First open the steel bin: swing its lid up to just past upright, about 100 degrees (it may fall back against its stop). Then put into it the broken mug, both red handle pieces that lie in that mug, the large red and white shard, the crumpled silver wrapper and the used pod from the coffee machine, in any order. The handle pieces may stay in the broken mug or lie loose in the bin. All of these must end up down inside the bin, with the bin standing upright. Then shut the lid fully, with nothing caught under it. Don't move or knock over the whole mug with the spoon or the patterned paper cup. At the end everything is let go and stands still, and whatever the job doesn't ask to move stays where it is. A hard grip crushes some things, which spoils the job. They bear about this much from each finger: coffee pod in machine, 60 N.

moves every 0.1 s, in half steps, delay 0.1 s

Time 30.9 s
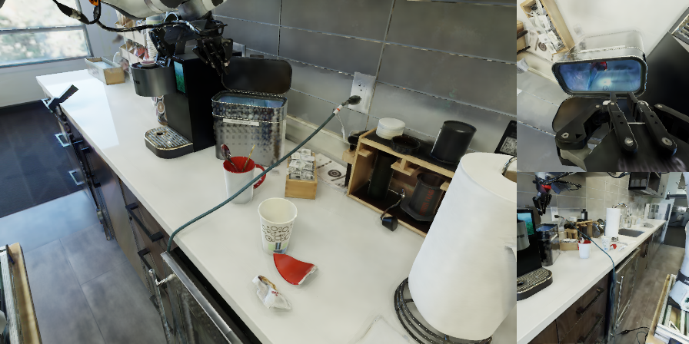C533 R472564484534591522413522544023e389503365

R350416457502520508511
R343438479504522509527
R342454498504524509518
R344474527506526509532
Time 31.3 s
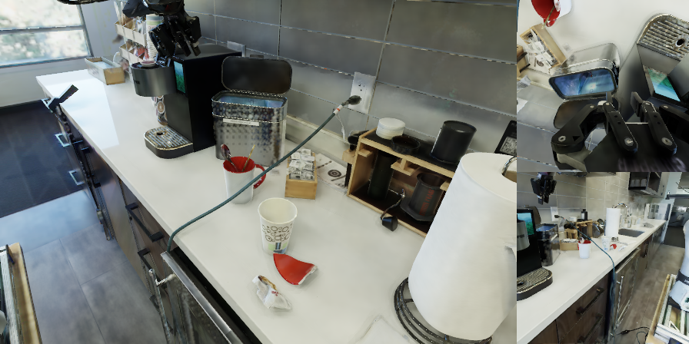C533 R449551479530593522417515554040e380494355

R347488549506528509523
R358502573506526507519
R370508588506524507509
R393510597505522505500
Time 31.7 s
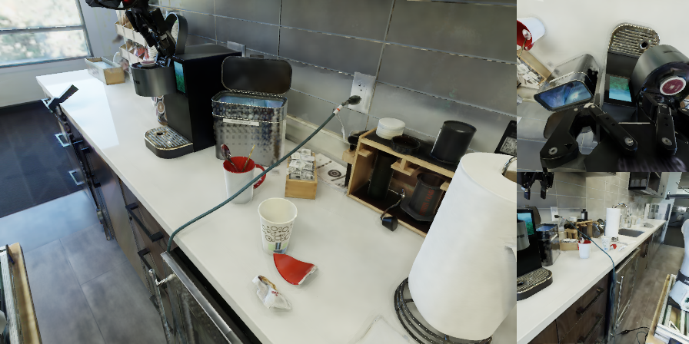C533 R424549484527594522424506565071e375493353

R412510604505520503500
R435508600502516501500
R448506592502514501500
R463502578502510499500
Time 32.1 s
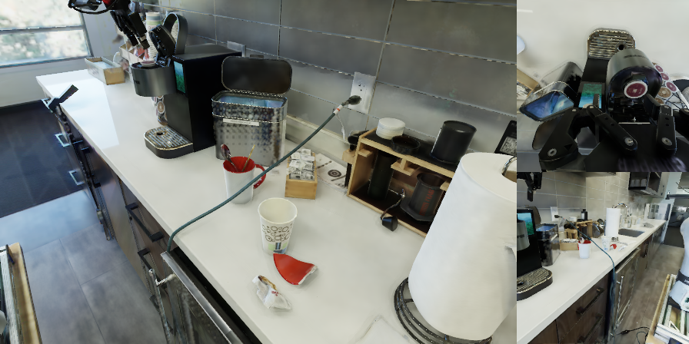C533 R409551494525594522431501572072e373496360

R474500567502508499500
R487496551
R496494538
R501492529
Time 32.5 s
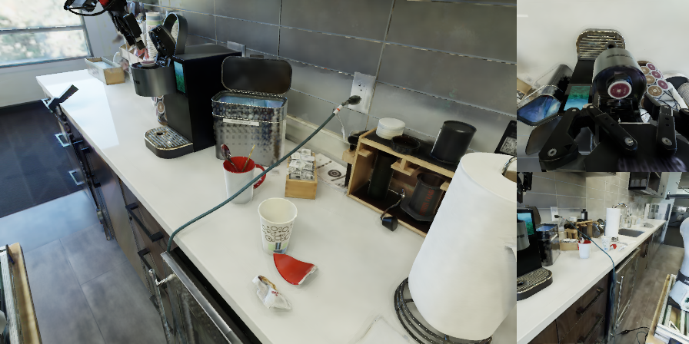C533 R404552500524594523433499574072e373499366

R502492524
R502494522
R502494522
R502494524
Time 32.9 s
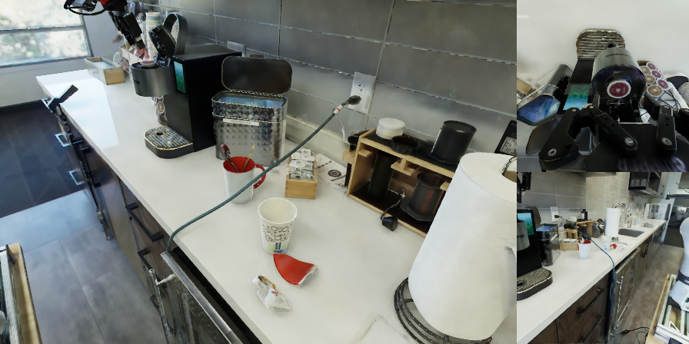C533 R404553501524594522434500575072e373500367

R504488522
R504482515
R504480507
R502484501
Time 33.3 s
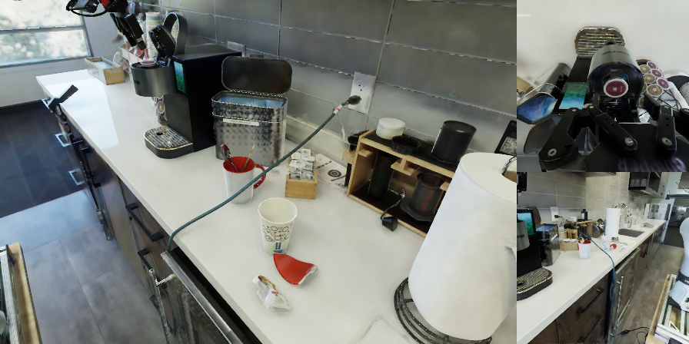C533 R404553504526594522434501575072e373502370

R501490498
hold
R501502496
R501504496
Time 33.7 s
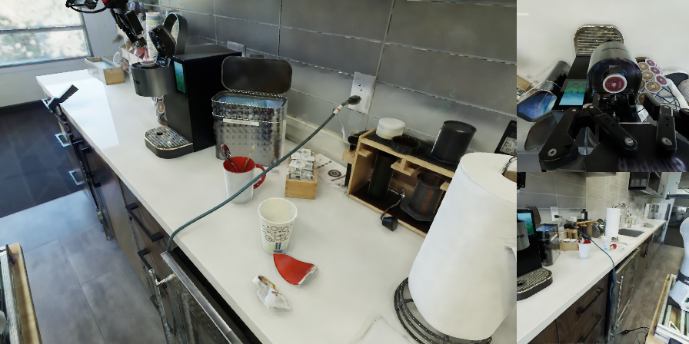C533 R404551504526594522434500575072e373502370

R499504496
R499504496
R499504496
R499504496
R499504496
R499502496
hold
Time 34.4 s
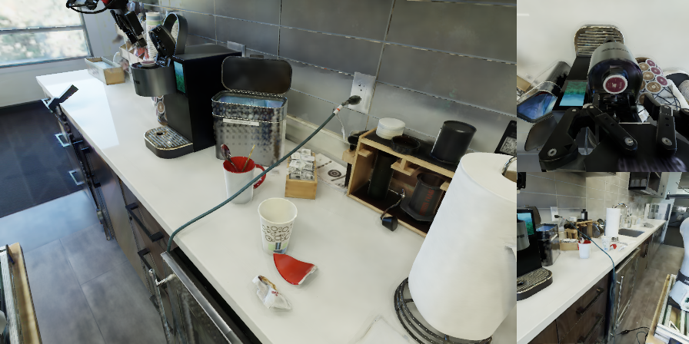C533 R404552504526594522434500575072e374502370

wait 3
R504512501497500505500
R510528506492500510500
R513550511491500513500
R513568517489498513500
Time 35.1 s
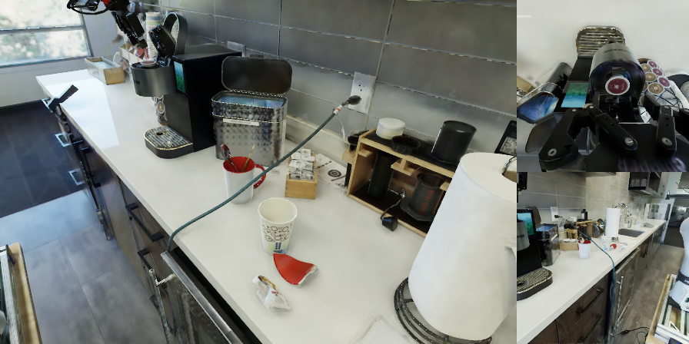C533 R405553503525595520434501575072e374502371

R511572524493498512500
R508570529496498509500
R504554530500498508500
R500540531502498506500
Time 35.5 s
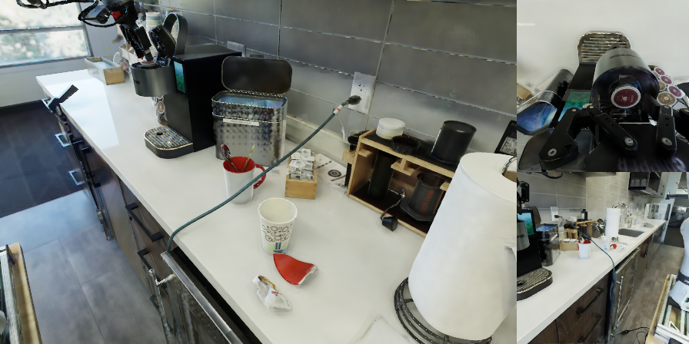C533 R408563503522596516434503575072e376505373

R496524526502498506500
R495512522503498505500
R495504520503498505460
R495502520503498505460
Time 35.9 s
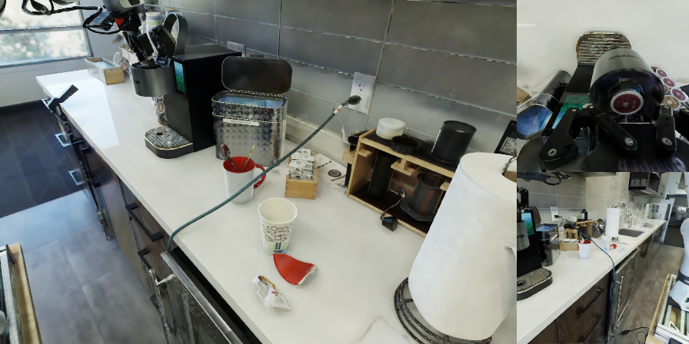C533 R409567504522596515434503575071e376506375

R494502518503498505460
R496504516502498506460
R503508510499500504460
R503508510499500502460
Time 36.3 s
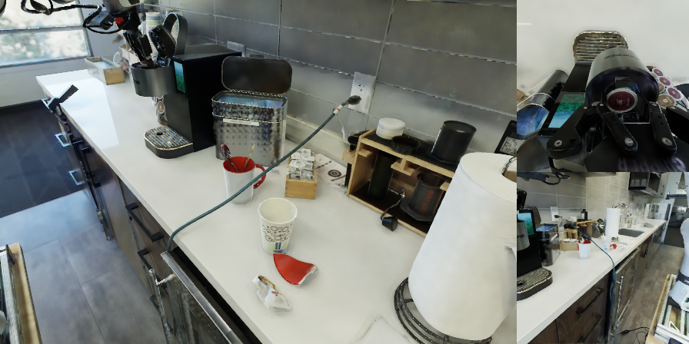C533 R408566506520596517434501575049e376506375

R502508508501500502460
R500508506
R501508504
R501508504
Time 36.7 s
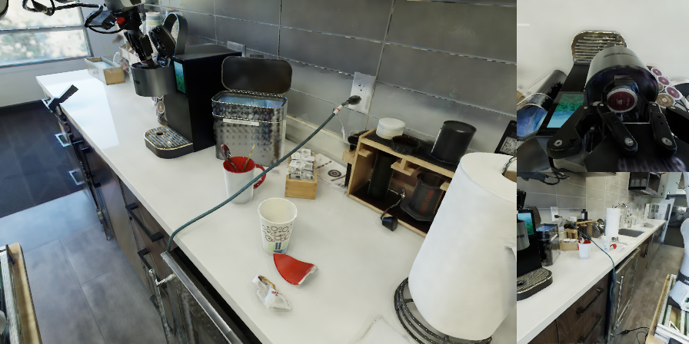C533 R408566506519597517433500575049e377507376

R501508504
R501490504
R501472504
R501448504
R499424502
R493416498
R488416493
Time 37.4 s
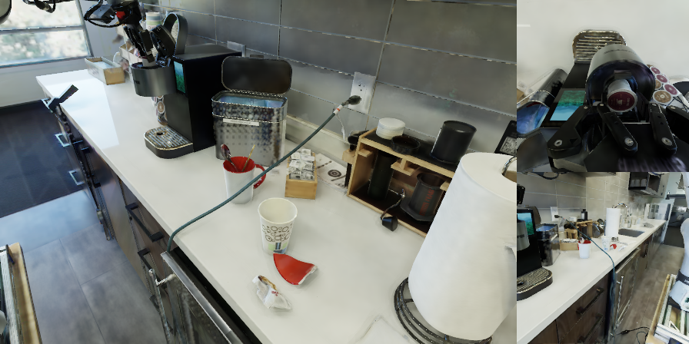C533 R409561506519597517434500575049e377508376

R481434493
R480448493
R482466494
R486478495
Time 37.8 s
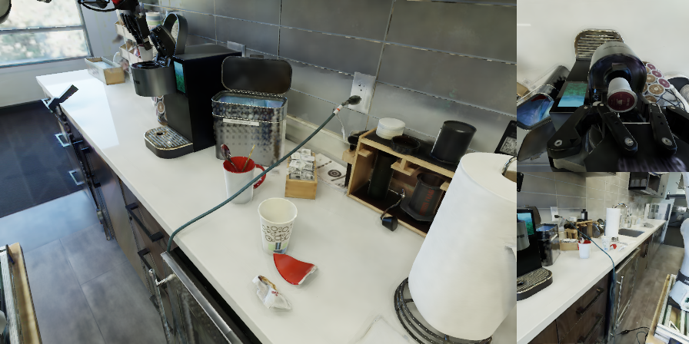C533 R408553506519597518433499575049e377508376

R491486496
R491488496
R491488496
R491486496
R493488496
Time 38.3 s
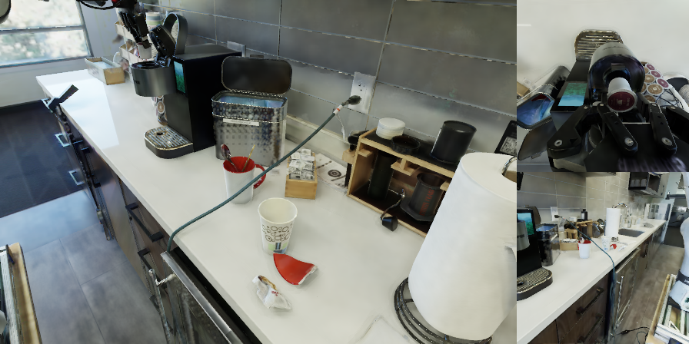C533 R407552506519597517433499575049e376508377

R495490497
R499494496
hold
R503500497
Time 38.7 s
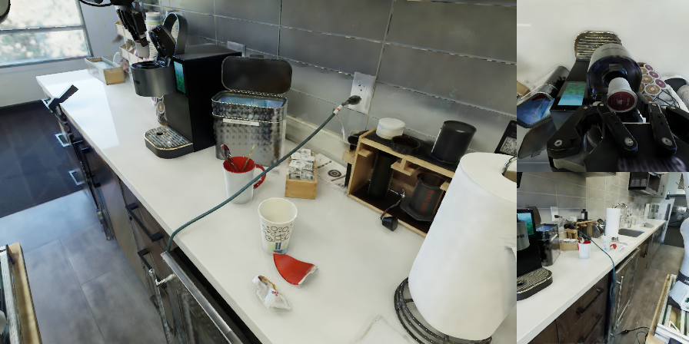C533 R406550505519597518433499574049e376508376

R503500497
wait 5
R511500478
R524500458499498498490
R549500419501494496490
R567498387505488497490
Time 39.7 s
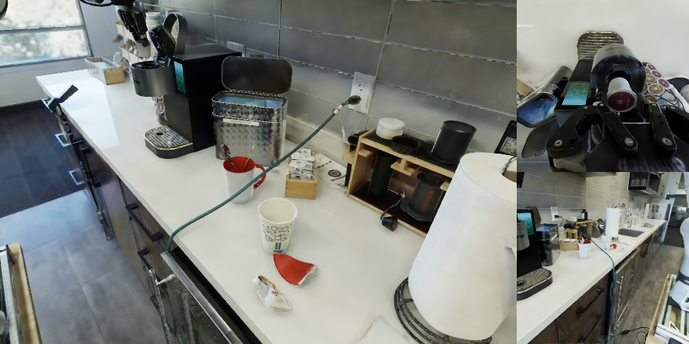C533 R408550503520597517434501575049e376506374

R592506364509480496490
R605516348511474495490
R617536357515464494490
R623552372516456492490
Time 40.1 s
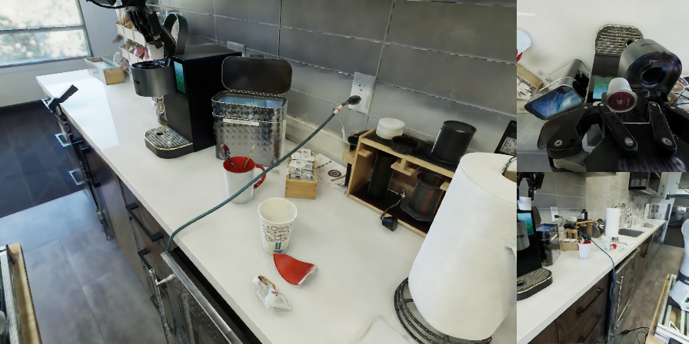C533 R424549489522595522428500570049e377496360

R630568405520452490490
R634574435520450490490
R636576481521452492490
R638574515519454493490
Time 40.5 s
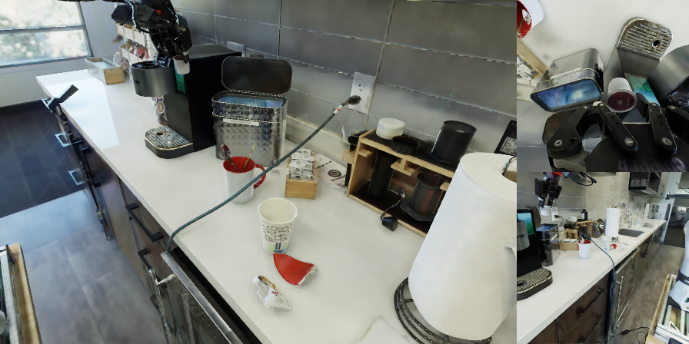C533 R446557476519592534415498553049e379491348

R637568557519458493490
R639566587517462493490
R635558605515468494490
R629552613514470496490
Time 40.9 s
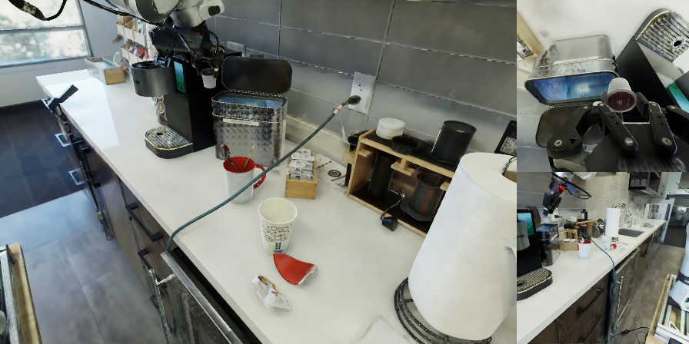C533 R465567478513589543406497535049e387496354

R601558599510476499490
R575564581505482505490
R547572560500486508490
R529574546499490511490
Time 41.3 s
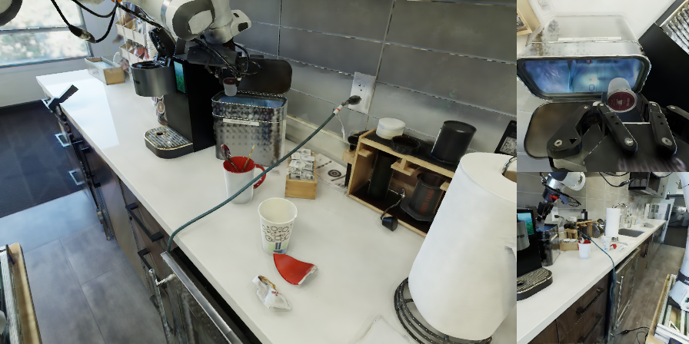C533 R478577489509588546403496526049e398507366

R520574536497492513490
R516576531497492513490
R516578529495494514490
R517580526495494514490
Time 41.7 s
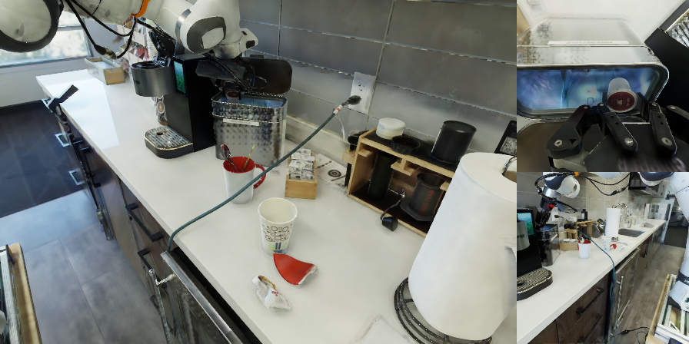C533 R479589492503591541403493524049e403516372

R515582527495494514490
R517582524496496516490
R517584524495496514490
R516582523495498514490
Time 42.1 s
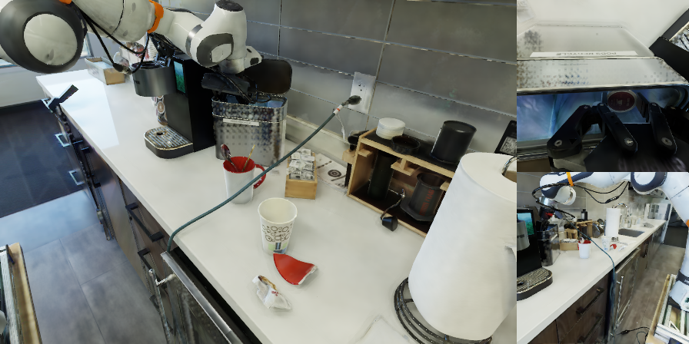C533 R479602493496593536403488522049e407525377

R514580521493500514490
R512580522493500512490
R510566520495502512490
R509554518496502507490
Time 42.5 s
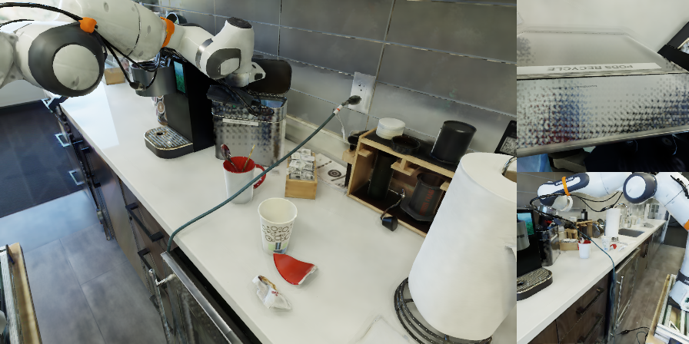C533 R479613494490595530404483521049e411535381

R510534516499502504514
R512516513501502502510
R513506511502504501510
R513500509
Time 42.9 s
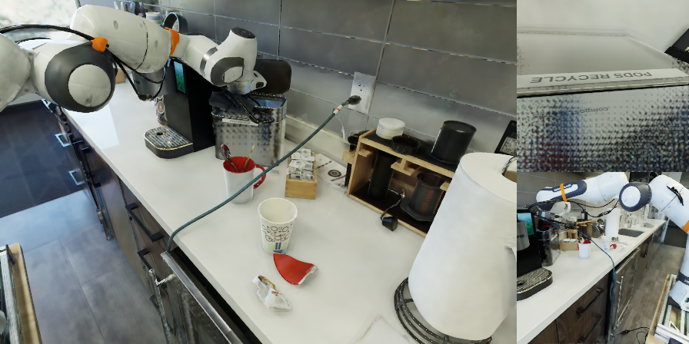C533 R479619495488595529404481521057e412542383

R510500508
R512502505
R511504503
R511504501
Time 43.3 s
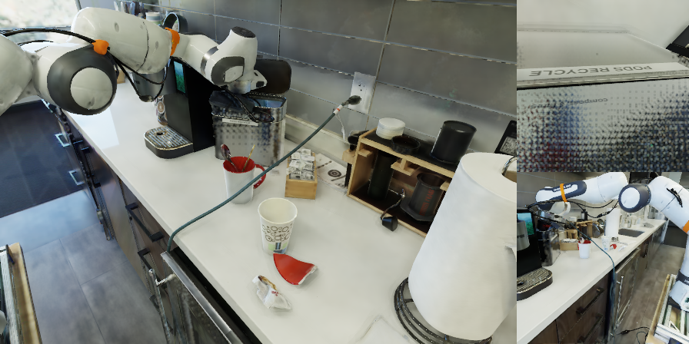C533 R479619497488595529404481522059e412543383

R508502498
R505502497
R503502497
R501502498
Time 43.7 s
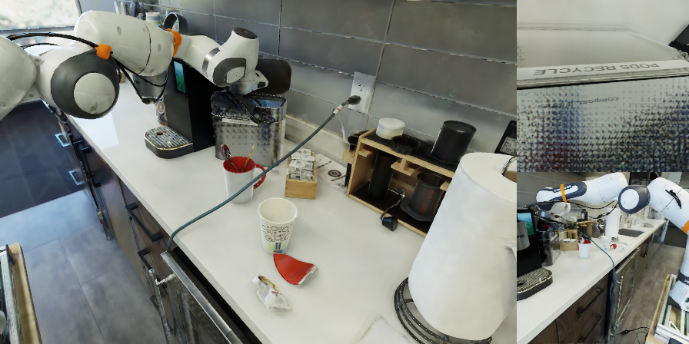C533 R480619497488595530405480523059e413544383

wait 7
R503482497503498497500
R505460497507498494500
R507426494512500491500
R502398491515498488500
R494378485517498485500
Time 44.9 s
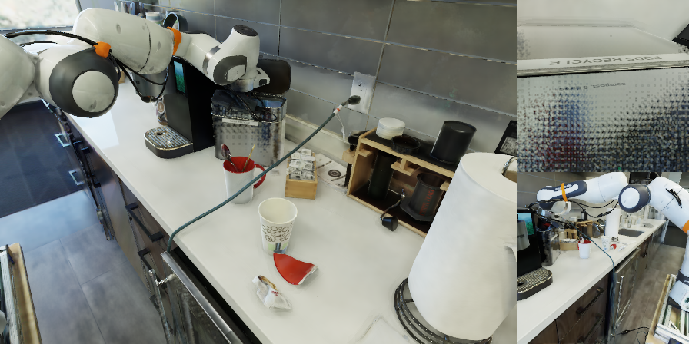C533 R483615497491594533404482524059e413542382

R484370477517498485500
R478372473517498485500
R473376468517498485500
R472390466515498486500
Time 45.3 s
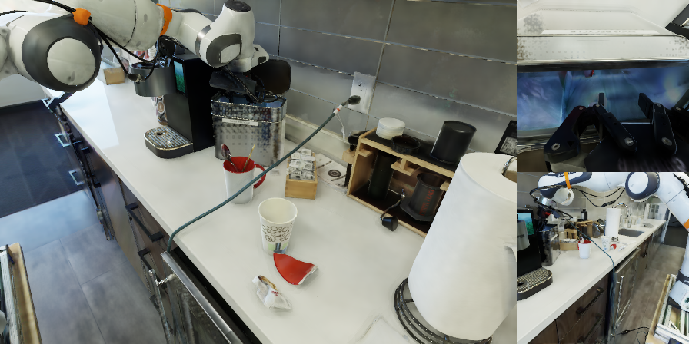C533 R485597498499591541403489523059e410529378

R472400466513498488500
R480430447511500493500
R488454433507502496500
R503482396505506503500
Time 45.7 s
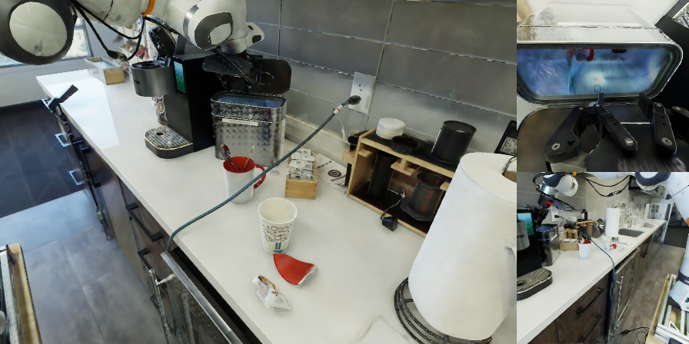C533 R484583495505589545403493524059e406518372

R514498366506510507500
R523506337504512509500
R525508320505514511500
R521506312505516511500
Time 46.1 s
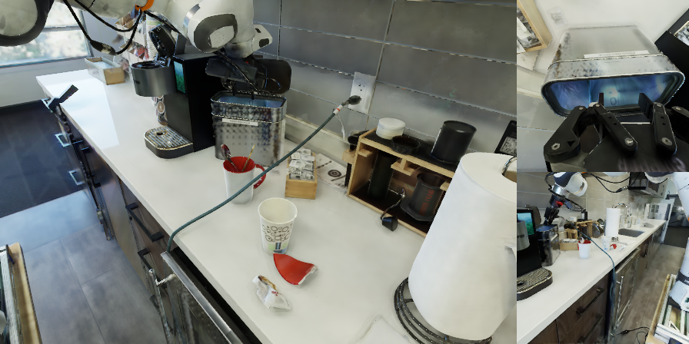C533 R491584478505589545405490530059e405510363

R519504313505516511500
R517502313505516511500
R517500315505516511500
R518500317505516511491
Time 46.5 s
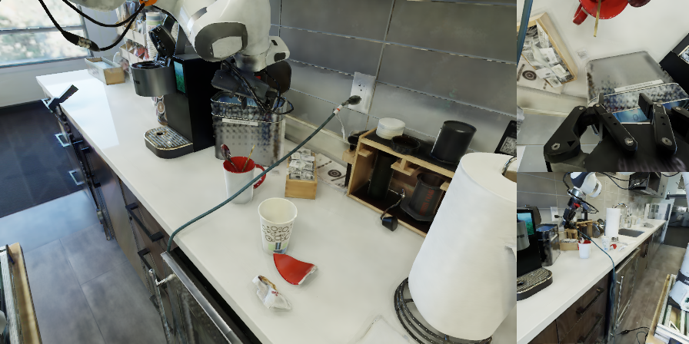C533 R499586452504589545409485538059e403503353

R516498320507516513491
R517494322507516513488
R518492326507516513495
R520494327509516512490
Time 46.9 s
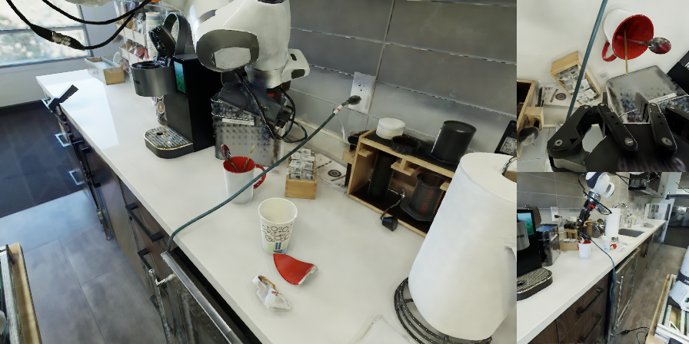C533 R507587425503590544414479546046e402499344

R521494331509516512494
R522504335511516511489
R525512338511516511495
R525528344513518511492
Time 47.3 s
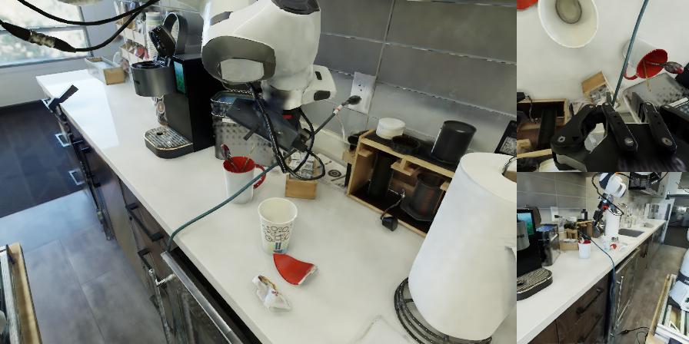C533 R514588399501589545420474554035e403497337

R526540348513518511500
R529560358513518511500
R530576364513518511500
R531592374513518511500
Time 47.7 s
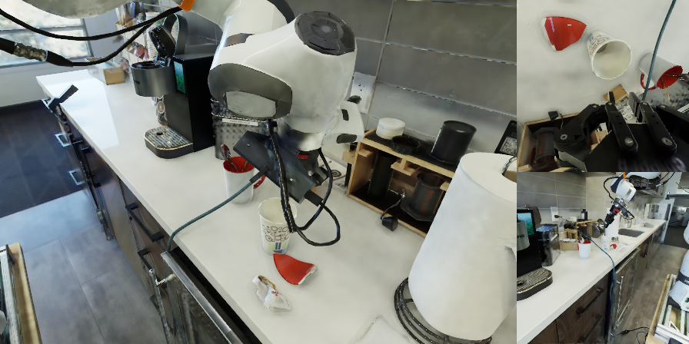C533 R520595374500588548428467561029e407499332

R533600382513516509500
R535594398512514507500
R538586409512514507500
R536568426510512506500
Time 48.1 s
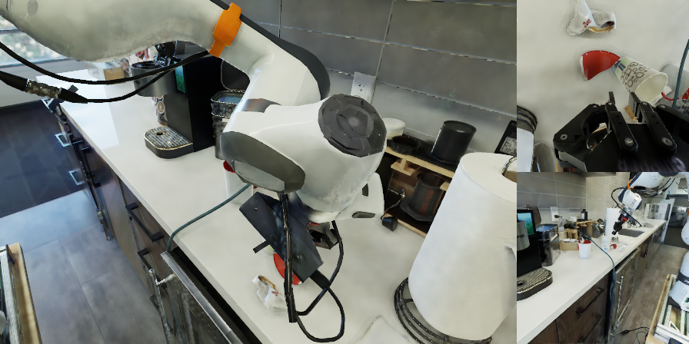C533 R523611355499587550435461566029e415504329

R533554437509510504500
R529538455508508500500
R524524467510506499500
R518508481508504498500
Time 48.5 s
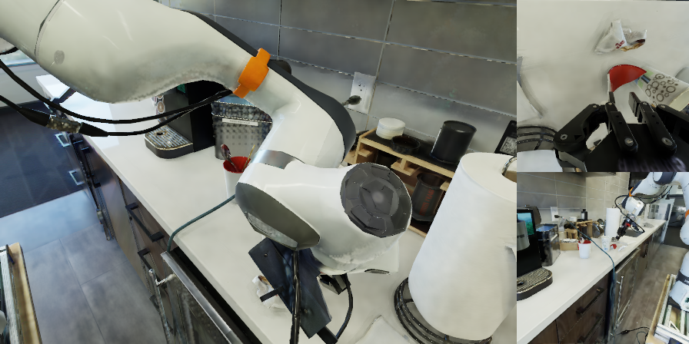C533 R527622344498586551440458568029e422510326

R514498492507504496500
R510490499507502496500
R509486502507502496500
R507486502507502496500
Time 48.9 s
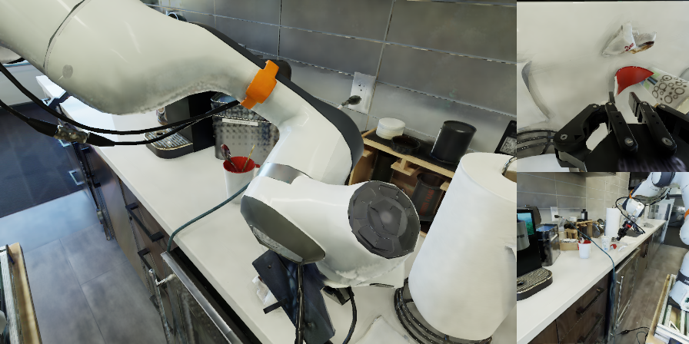C533 R528624342498585552441457569029e424512325

R506488500507502496500
R504492499505502497500
R501494498
hold
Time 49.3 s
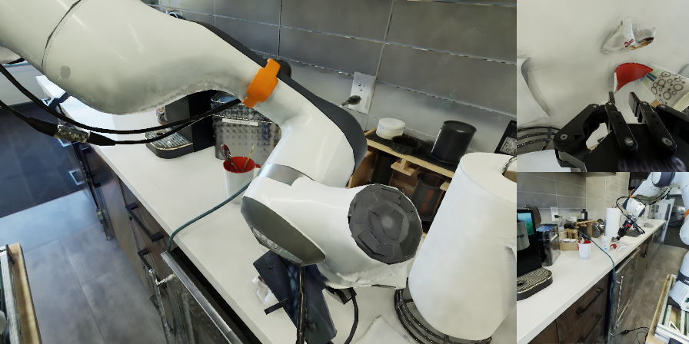C533 R529622343499584554441456568029e424512325

hold
R497498503
R496500501
R496500501
R496500501
R496500501
R496500501
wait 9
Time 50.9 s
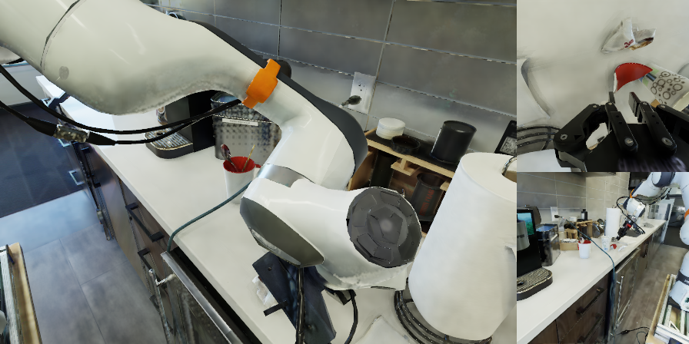C533 R529622343500584555441456568029e424512325

hold
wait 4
R502516508
R500530516
R501550529
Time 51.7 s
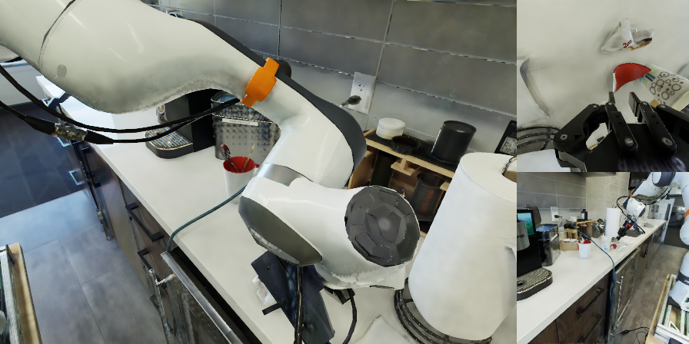C533 R528622343499584555441456568029e424512325

R504564538
R508570539
R510570539
R512558530
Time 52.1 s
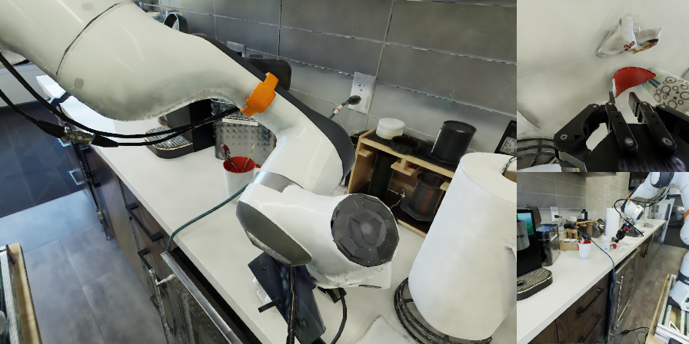C533 R527629348499584554441456568029e425513327

R512546524
R514530513
R515518509
R516510504501500498471
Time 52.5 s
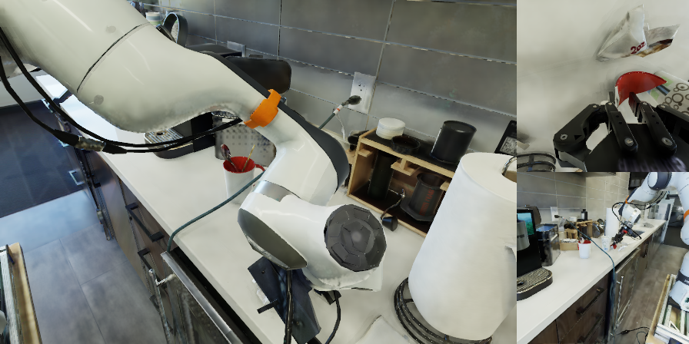C533 R527635351499584554441456568029e427516329

R516508504501500498471
R516508504501500498474
R514508505502500499484
R511508503502500499494
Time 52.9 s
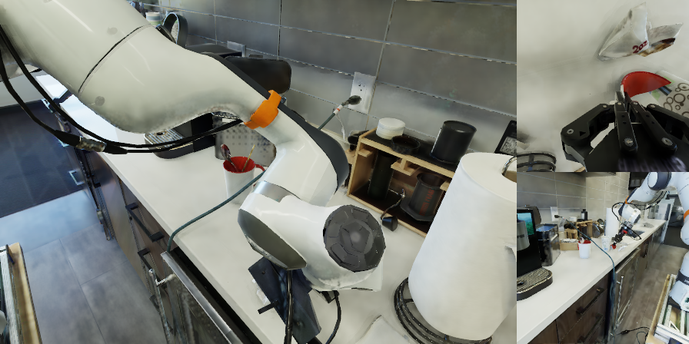C533 R527635351500584554441456568006e427516329

R511506501502500499495
R508504498502500499495
R505504497
R501504498
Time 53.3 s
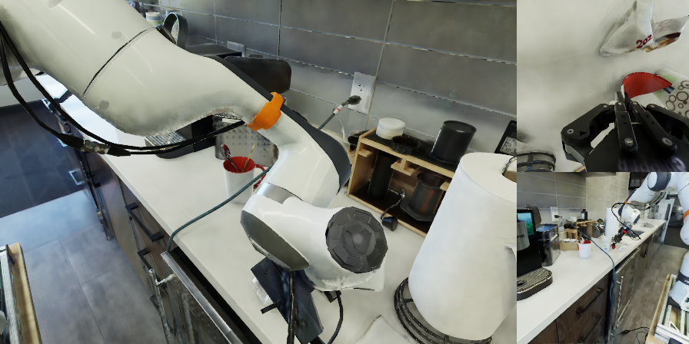C533 R528636352500584554441456568005e428517329

R499504498
R498504499
R497490497
R499478496
R504462484
R512444474
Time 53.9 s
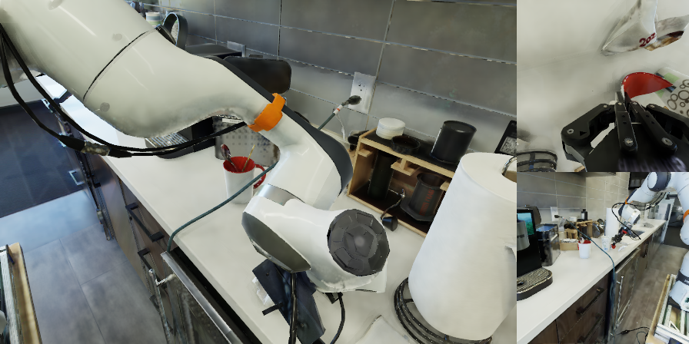C533 R529635351501584555441456568005e428517328

R510434475
R504430476
R495436483
R489444489495500505495
